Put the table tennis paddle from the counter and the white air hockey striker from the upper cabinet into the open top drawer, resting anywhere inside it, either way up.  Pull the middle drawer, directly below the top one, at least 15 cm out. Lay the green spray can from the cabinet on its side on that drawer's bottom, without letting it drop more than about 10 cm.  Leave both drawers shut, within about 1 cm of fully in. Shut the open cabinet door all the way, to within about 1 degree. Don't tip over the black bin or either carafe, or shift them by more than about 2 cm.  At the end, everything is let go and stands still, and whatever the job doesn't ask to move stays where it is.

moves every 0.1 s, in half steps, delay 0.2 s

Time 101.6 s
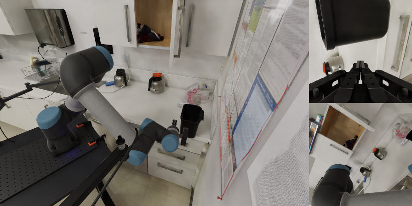C535 R531660419518548586483587454001

R506358540502504495499
R507352542502504495499
R508346546502504495499
R509332550504504494499
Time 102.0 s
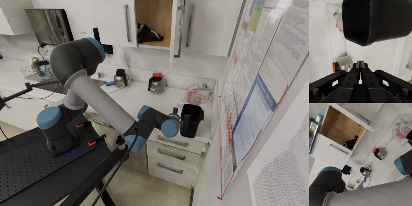C535 R532641425520547586484588456001

R506362540502504495499
R507354542502504495499
R508348546502504495499
R509332550502504493499
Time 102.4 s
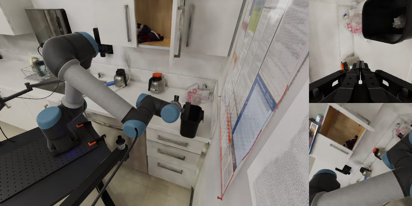C535 R533624430522545586485589457001

R508362540502504495499
R507354542502504495499
R507346542502504495499
R510330545
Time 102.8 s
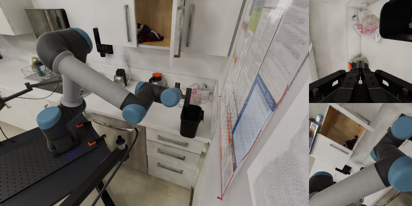C535 R534607436524544587486590458001

R507360536
R509352537
R509344537
R510328539
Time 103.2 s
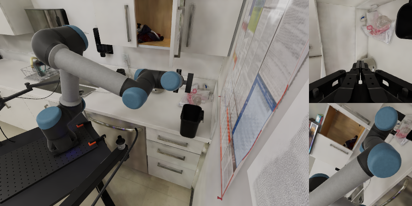C535 R536590441526543587486590459001

R507360531
R504398522
R500436513
R499464504
